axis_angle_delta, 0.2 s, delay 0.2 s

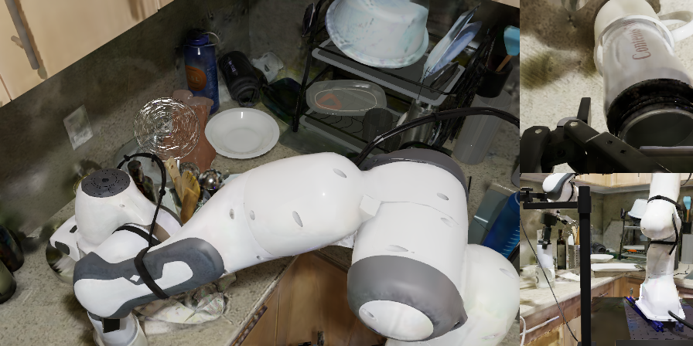R 172 525 343, -8 20 -98, -94 -35 1, 88. Camera -274 239 1206, 68 -1 -73, -2 -100 0

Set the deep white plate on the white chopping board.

position: 0.0 -0.2 1.8; rotation: -0.39 0.03 -0.92 0.3
